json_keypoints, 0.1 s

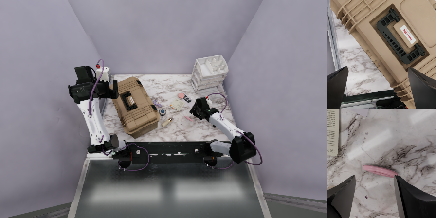R 276 -217 93, 59 -2 -81, -44 -84 -30, 55. L 269 339 371, 70 -12 -71, -17 -99 0, 86. Camera -173 42 953, 49 -2 -87, -2 -100 1
{"right": {"points": [204.9, -213.6, 189.3, 292.4, -184.8, 103.8, 259.1, -248.3, 81.4]}, "left": {"points": [184.9, 352.8, 456.4, 259.7, 286.5, 371.4, 277.5, 391.0, 371.6]}}

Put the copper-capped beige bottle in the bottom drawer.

{"right": {"points": [205.0, -176.7, 193.2, 285.3, -155.0, 99.0, 243.2, -213.9, 79.4]}, "left": {"points": [184.9, 352.8, 456.3, 259.5, 286.0, 371.3, 277.4, 391.5, 371.4]}}
